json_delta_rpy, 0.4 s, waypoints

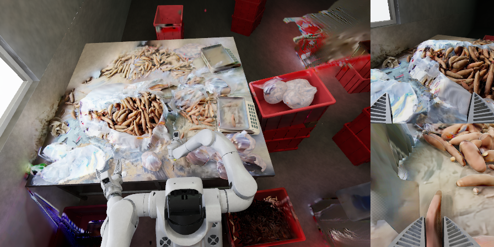R 592 22 27, 66 -15 -73, -7 -99 14, 26. L 273 439 325, 84 40 -37, 44 -90 0, 119. Camera -169 -12 1364, 56 0 -83, -4 -100 -3

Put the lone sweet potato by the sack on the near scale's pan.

{"right": {"position": {"x": 22.8, "y": -38.8, "z": 136.4}, "rotation": {"roll": 0.1, "pitch": -0.4, "yaw": -0.2}, "grip": 0.00}, "left": {"rotation": {"roll": 0.0, "pitch": 0.0, "yaw": -0.1}}}
